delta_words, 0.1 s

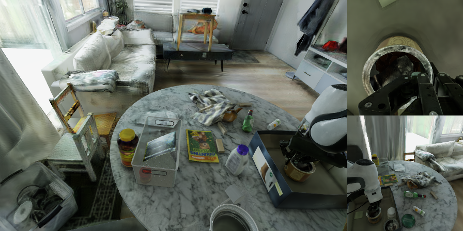R 499 547 411, 2 100 0, -83 1 55, 9. Camera 595, 3 63 78, 100 -5 0

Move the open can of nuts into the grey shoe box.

R left 5 away 6 ccw 1 tipleft 1 close 9
